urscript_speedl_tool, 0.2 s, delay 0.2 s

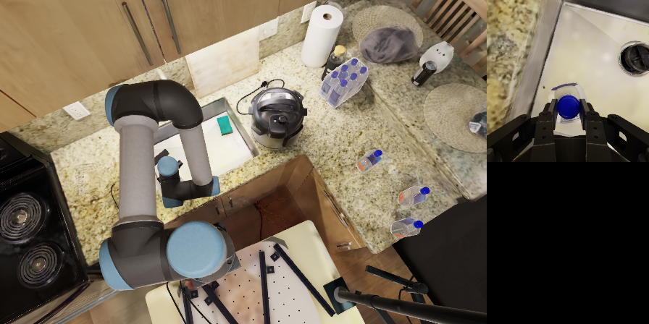R -340 1255 426, -21 95 22, 72 0 69, 27. Camera 1458, 0 93 36, 100 0 0

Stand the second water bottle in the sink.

speedl(in_tool([0.000, -0.001, 0.002, 0.00, 0.00, 0.00]), a=5)
rq_move(255)
